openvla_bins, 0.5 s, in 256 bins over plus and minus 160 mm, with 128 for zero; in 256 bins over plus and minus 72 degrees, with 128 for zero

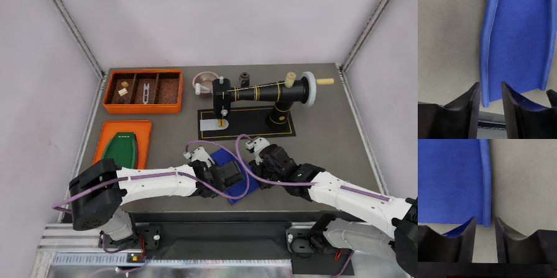R 178 131 842, -29 -3 96, 84 -48 24, 26. L 42 156 833, 11 0 99, 79 -60 -9, 27. Camera 858, -4 -49 -87

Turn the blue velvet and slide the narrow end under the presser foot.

130 133 137 128 128 129 71 130 133 137 128 128 128 76
